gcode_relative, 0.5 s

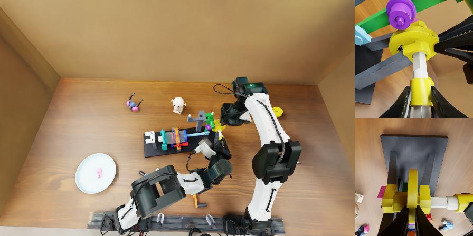R 401 -155 157, -3 29 -96, -99 -15 -2, 9. L 325 -149 128, 93 -30 -20, 5 -42 91, 21. Camera 12 40 895, 49 1 -87, 3 -100 0

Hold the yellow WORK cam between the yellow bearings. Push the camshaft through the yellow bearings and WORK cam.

T1 G91 G1 X0.0 Y0.0 Z0.0 A0.0 B0.0 C0.0 S0.0
T2 G91 G1 X4.7 Y0.4 Z0.4 A0.0 B0.0 C0.0 S9.0
